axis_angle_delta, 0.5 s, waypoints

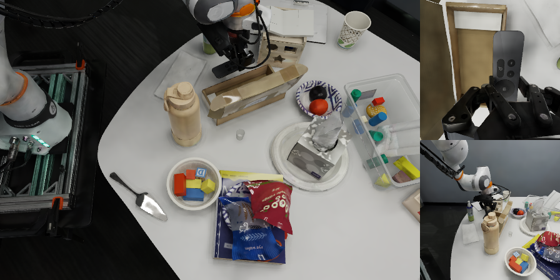R 594 173 110, 6 -6 -100, -41 91 -8, 48. Camera 468 -476 909, 3 43 -90, 100 -6 0

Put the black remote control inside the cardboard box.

position: 6.0 -3.3 -2.5; rotation: -0.23 -0.08 -0.97 14.9; gripper: 2.6
